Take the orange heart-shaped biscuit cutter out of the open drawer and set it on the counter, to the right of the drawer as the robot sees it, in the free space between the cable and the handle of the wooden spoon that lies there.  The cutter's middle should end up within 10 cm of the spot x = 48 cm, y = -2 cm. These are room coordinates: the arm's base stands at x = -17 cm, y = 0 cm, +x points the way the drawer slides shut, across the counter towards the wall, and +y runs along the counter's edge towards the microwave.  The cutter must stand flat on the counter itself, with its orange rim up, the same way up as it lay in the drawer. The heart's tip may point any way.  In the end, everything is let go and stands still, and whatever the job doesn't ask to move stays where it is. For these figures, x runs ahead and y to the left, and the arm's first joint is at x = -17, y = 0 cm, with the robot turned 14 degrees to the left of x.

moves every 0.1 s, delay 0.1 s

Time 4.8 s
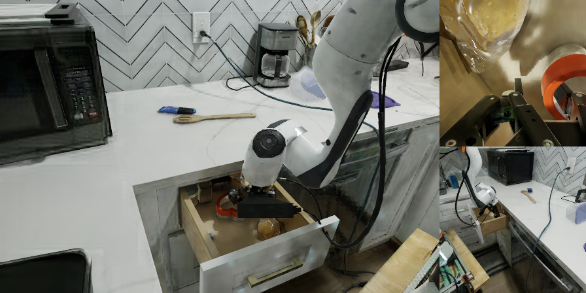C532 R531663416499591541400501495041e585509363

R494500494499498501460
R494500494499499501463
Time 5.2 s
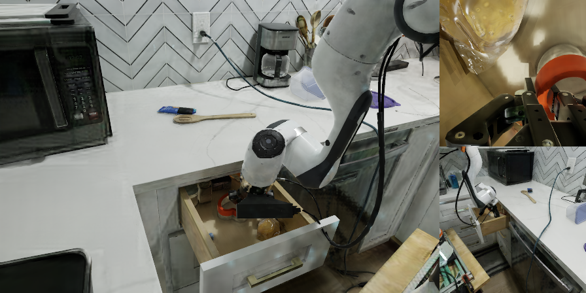C532 R530663416498591541400501494016e585509362

R498500497499499501488
R499500498500500501488
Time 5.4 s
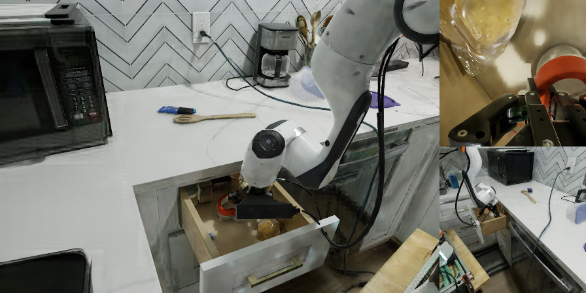C532 R530663415498591541400500493013e585509362

R500500499500500500488
hold
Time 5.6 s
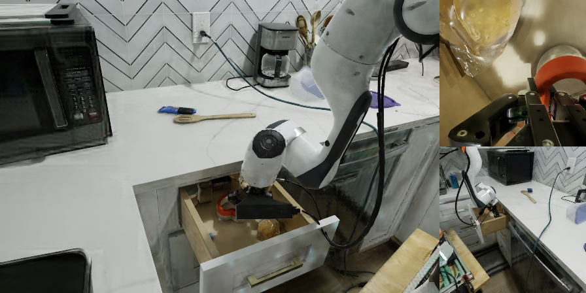C532 R529663415497591540400500493013e584510362

hold
hold
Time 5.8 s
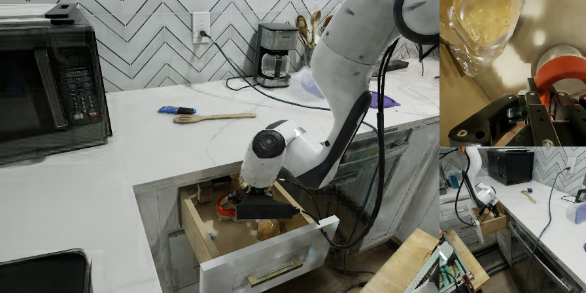C532 R529663415497591541400500493013e585509362

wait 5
R501495498
R502491496
R506482491
R510472485
R519460475
R528452467
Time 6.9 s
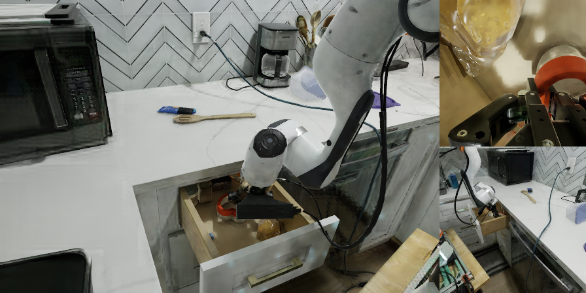C532 R530661413497592540400499493013e586508360

R538443458
R547437453
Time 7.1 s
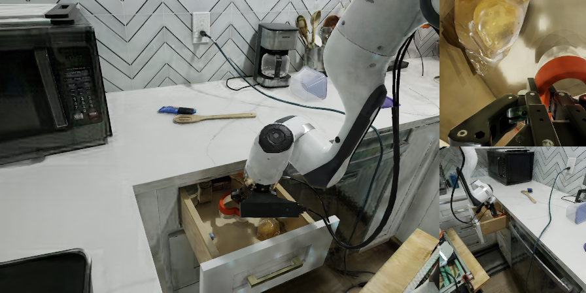C532 R532656409496592539400498493013e590504356

R552428456
R555422460
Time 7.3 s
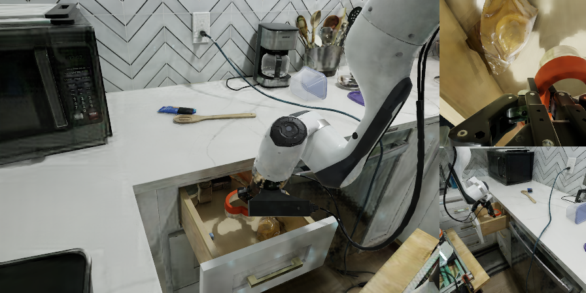C532 R536648403496592539400498494013e598498350

R554415474
R552412484
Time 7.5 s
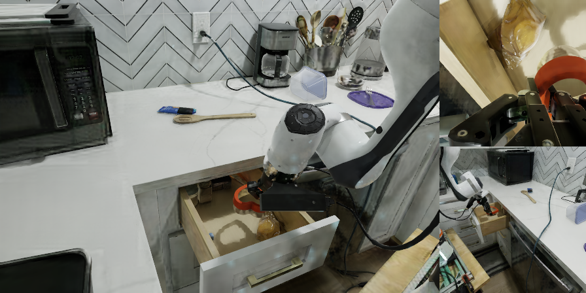C532 R542638398497592539400499494013e610493340

R548412500
R544415510
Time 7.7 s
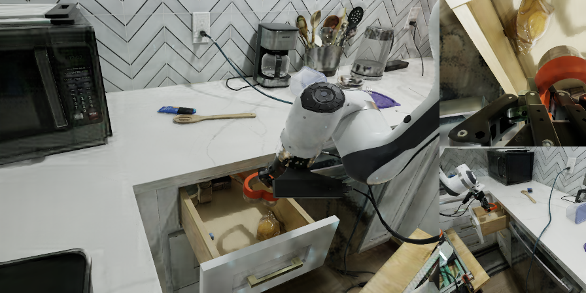C532 R547626397498591540400500495013e624491329

R540430529
R536444543
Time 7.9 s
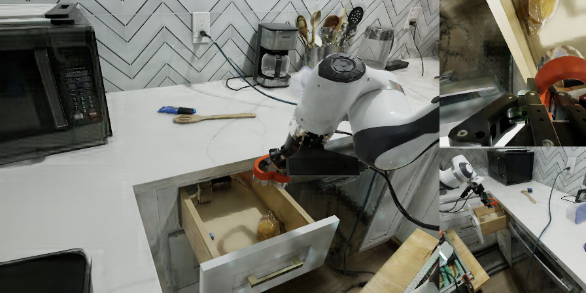C532 R553613401498591542400500495013e638492322

R531464557
R527476569
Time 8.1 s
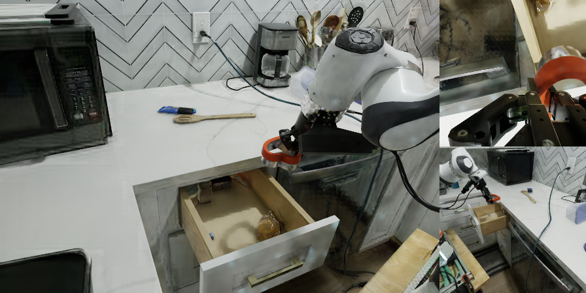C532 R557605407496590542400498494013e645494319

R524487578498500498490
R519494584498500498490
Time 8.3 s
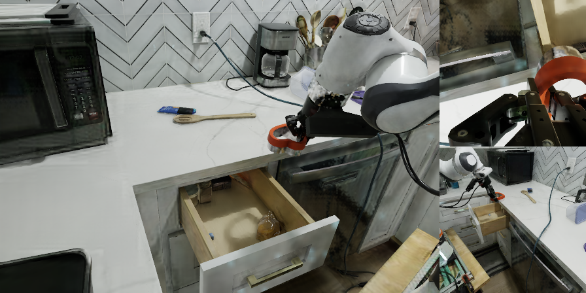C532 R562600417496591542400498494013e646494320

R516499588498499498490
R514502590498499497490
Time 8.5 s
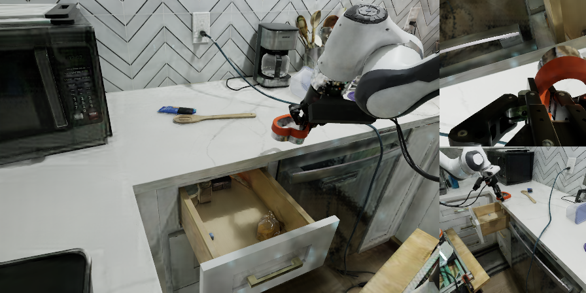C532 R565599428496591542400498494013e643493324

R513503592499499497490
R513503593
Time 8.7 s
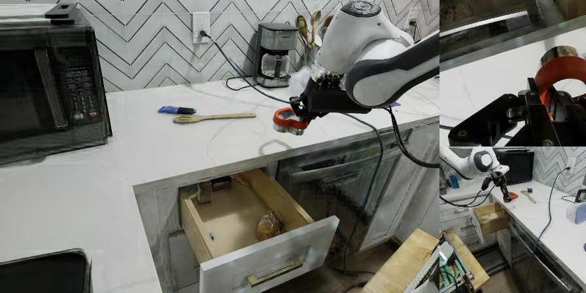C532 R568599440496591541400498495013e637491330

R512505592
R511507591
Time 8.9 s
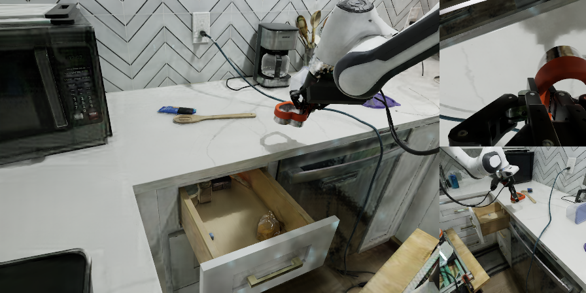C532 R571599453496591540400498495013e630491336

R508512580
R505517570501498498490
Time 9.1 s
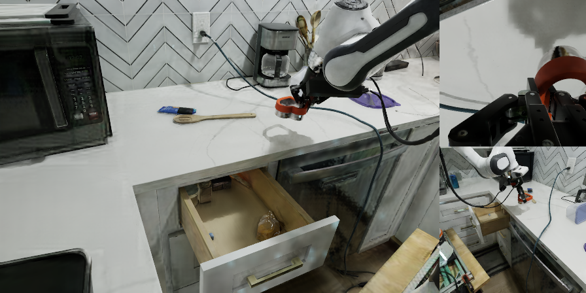C532 R574600465496592540400498495013e622492343

R502520550501498498490
R501521535
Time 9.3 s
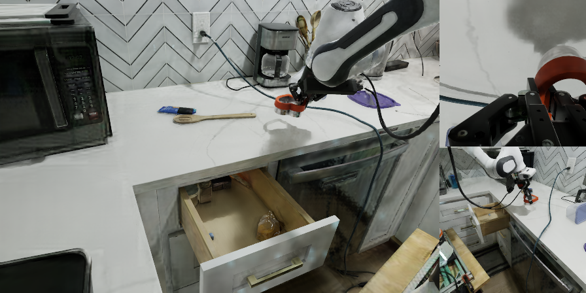C532 R574602473496592540400498495013e615494349

R502514522
R503506514
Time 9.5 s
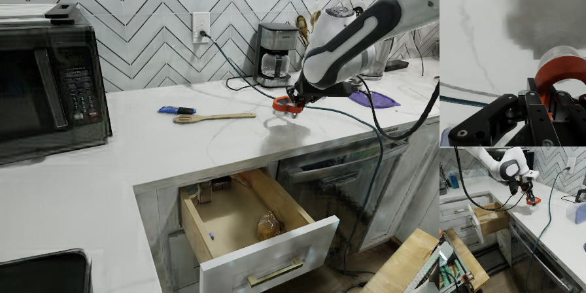C532 R574606477497591540400500495013e610495353

R503499510
R503496507
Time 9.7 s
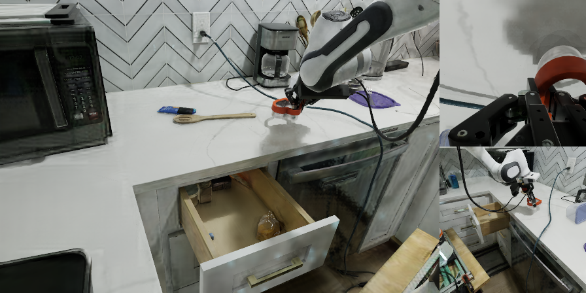C532 R574607479498591541400500495013e608496354

R502496505
R500499502
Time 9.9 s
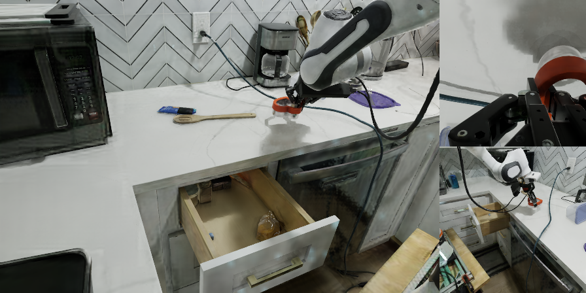C532 R575607480498591541400500494013e608496354

hold
R498501499
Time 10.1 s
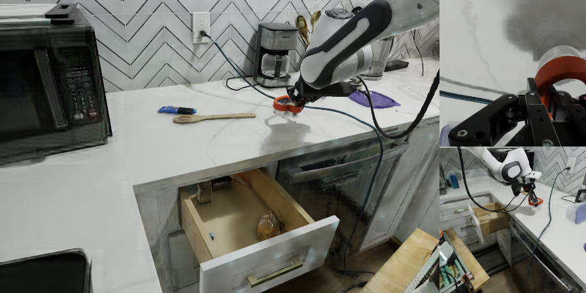C532 R575606481497591541400500494013e608496355

hold
hold
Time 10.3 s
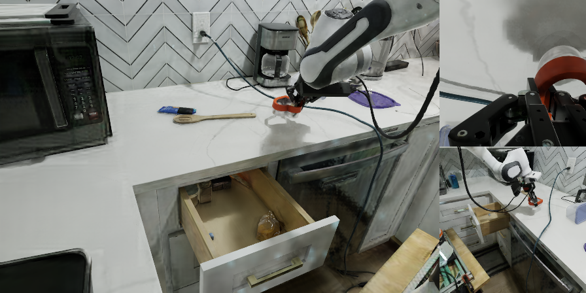C532 R575606481497591541400500493013e608496355

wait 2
R500504500
R500507500
R500513500
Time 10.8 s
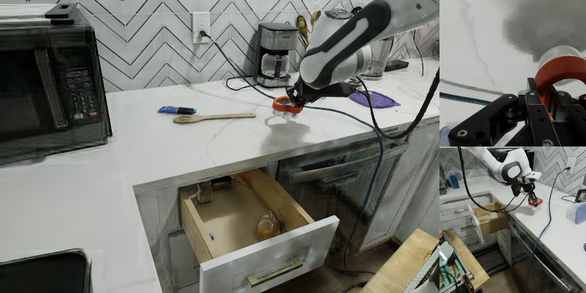C532 R575607480497591541400500494013e608497355

R500518500
R500518501
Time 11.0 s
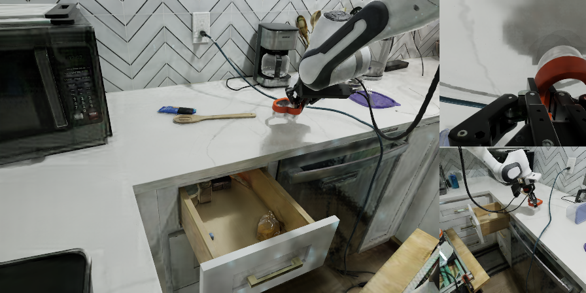C532 R575608480497592540400500494013e607497356

R500517500
R500513499
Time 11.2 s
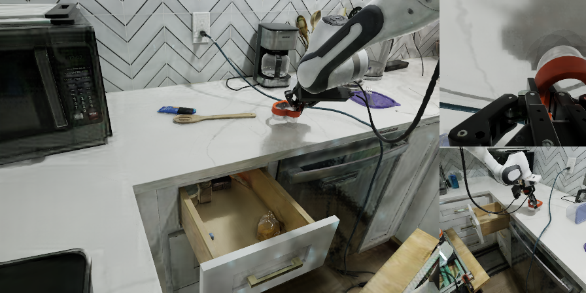C532 R575611481498592540400500494013e606498357

R500509499
R500504498
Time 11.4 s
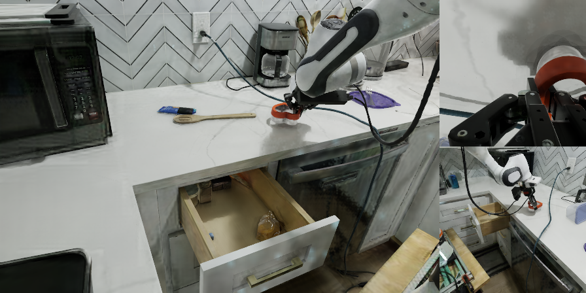C532 R575613481498592540400500494013e605499358

R501502498
R501500498
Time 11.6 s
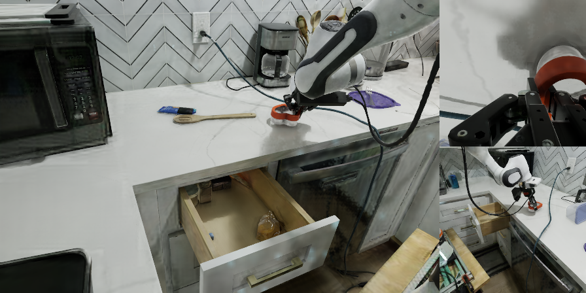C532 R575614481498592540400500494013e604499358

R500500498
R500500498
R500500497
R500500497
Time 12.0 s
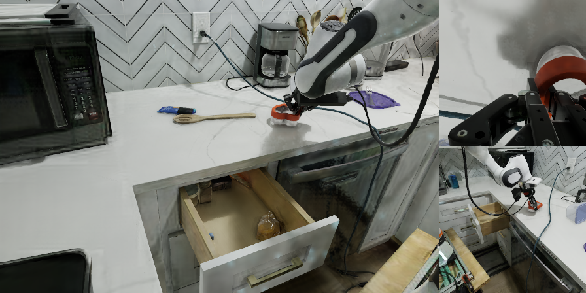C532 R575614481498591540400500494013e604499358

R501500497
R500499497
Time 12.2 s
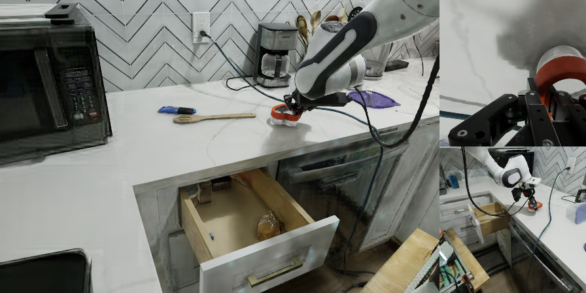C532 R575614481498591541400500494013e604499358

R500499498
R500498498
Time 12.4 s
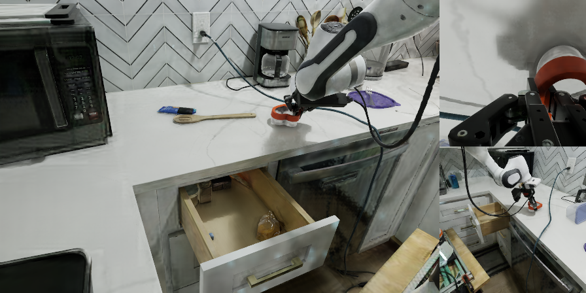C532 R575615481498591541400500494013e604499358

R500498498
R500498498
R500498498500500500528
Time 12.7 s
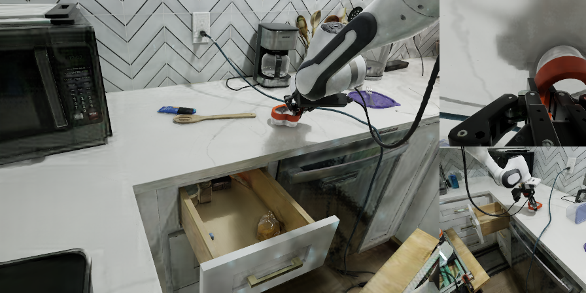C532 R575614481497591541400500494013e604499358

R500498498500500500528
R500499499500500500528
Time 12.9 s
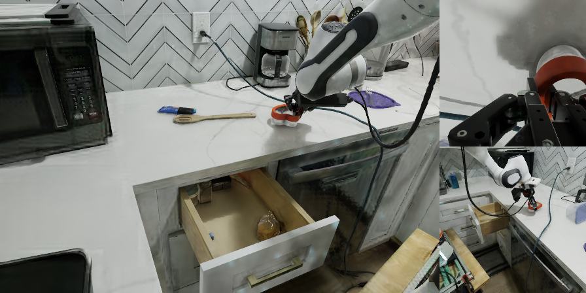C532 R575614481497591541400500494018e605499358

R500500499499500500518
R500501499499500499509
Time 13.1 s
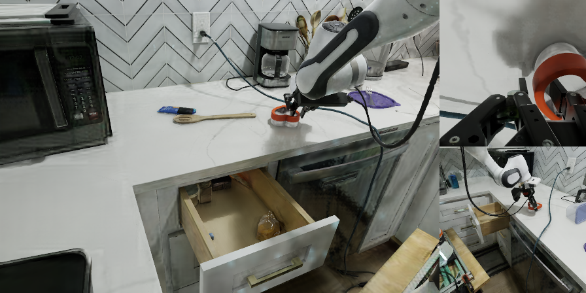C532 R575614481497591541400499494036e605498358

hold
hold
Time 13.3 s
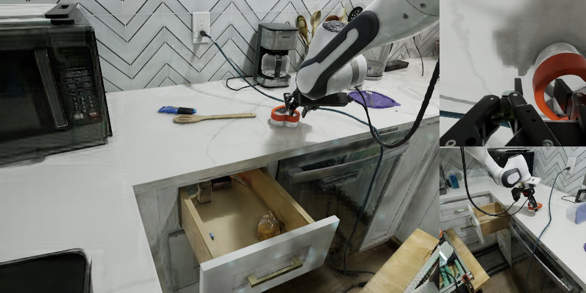C532 R575614480497591541400499494041e605498358

hold
hold
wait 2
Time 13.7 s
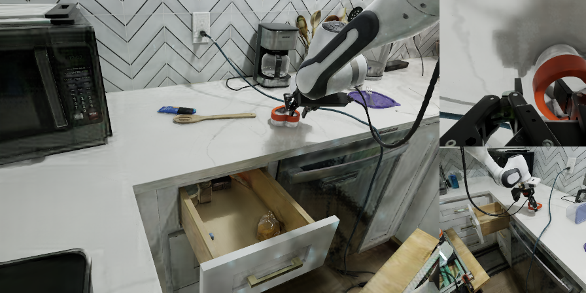C532 R575614480497591540400500494041e605498358

hold
R500494499
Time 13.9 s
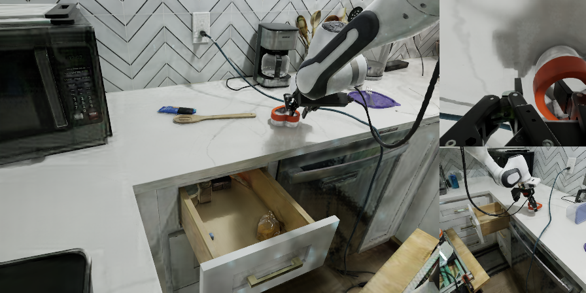C532 R575614480497592540400500494041e605498358

R500489498
R500473493
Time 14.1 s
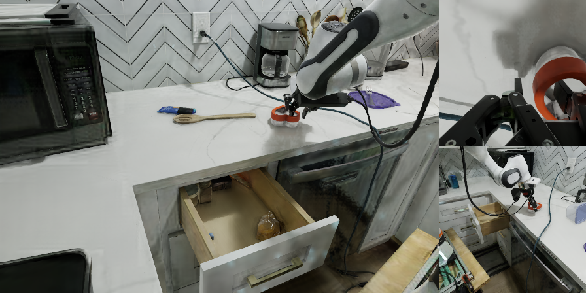C532 R575614480497592540400500493041e605498357

R501459489
R502447488
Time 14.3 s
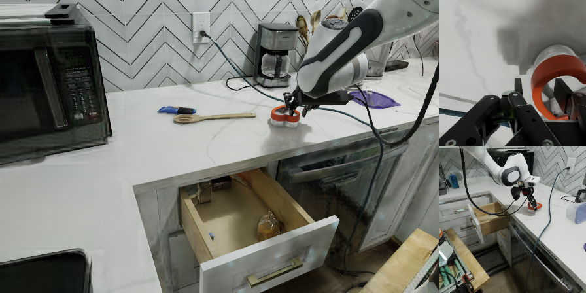C532 R574611479498592540400501492041e607497356

R503442488
R503451491
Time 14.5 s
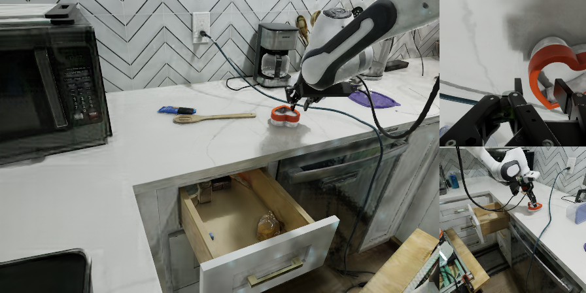C532 R574604478498592540400502492041e611495352

R503463494
R502480497
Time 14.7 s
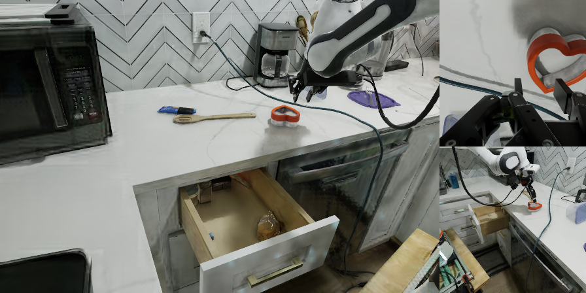C532 R575596476497592540400501492041e616493349

R500493500
hold
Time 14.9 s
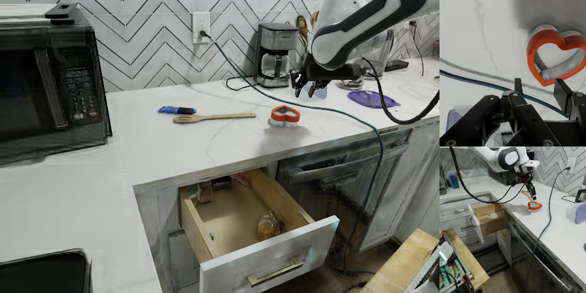C532 R575592475497592540400500492041e618493347

R499501502
R500501503
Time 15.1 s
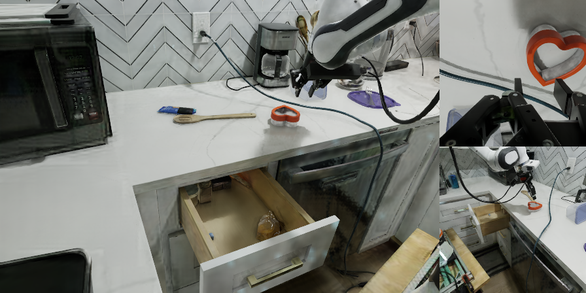C532 R575592475497592540400500492041e618493347

R500501503
R500501503
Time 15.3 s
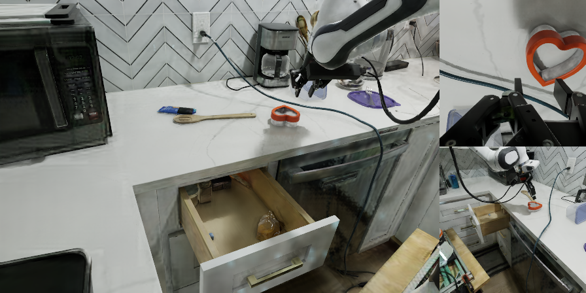C532 R575592475497592540400500492041e618493347

R500501503
R500501503
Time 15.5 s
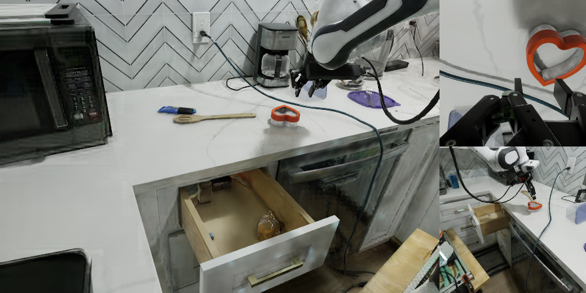C532 R575592475497592540400500493041e618493347

R500501503
R500500503
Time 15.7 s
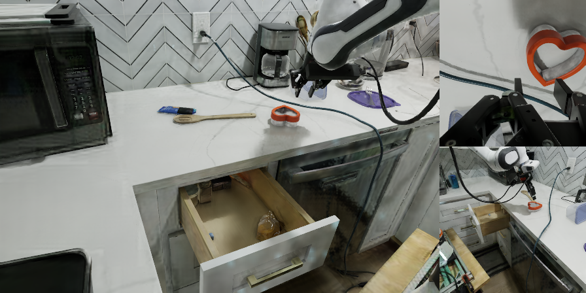C532 R575592475497592540400500494041e618493347

R500500502
hold
